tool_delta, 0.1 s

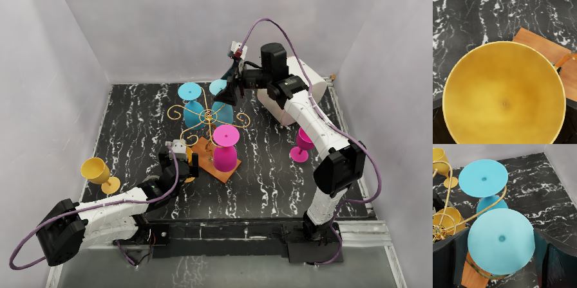R -6 605 571, -95 22 23, 24 1 97, 75. L -148 846 435, 9 37 93, 100 0 -9, 80. Camera 959, -3 86 51, 100 3 0

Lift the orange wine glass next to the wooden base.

R490498501500501498480 L503499498500500500476
